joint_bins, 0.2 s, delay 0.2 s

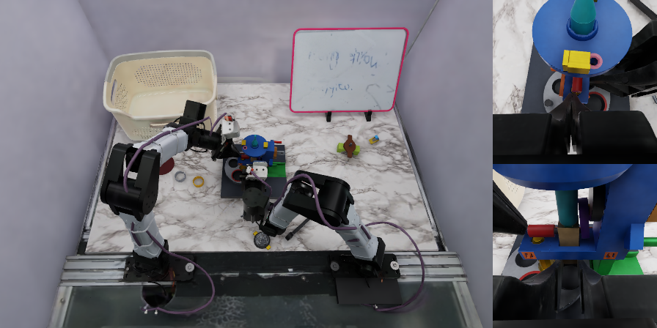R joints 67 128 48 78 68 3, 315 19 60, 100 -4 -3, -4 -100 -1, 20. L joints -18 103 65 -17 59 50, 342 71 109, 2 -90 -44, -100 -4 4, 0. Camera -168 55 940, 49 -1 -87, -1 -100 1

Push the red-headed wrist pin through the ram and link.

128 128 128 128 128 128 41 126 129 129 130 127 125 0
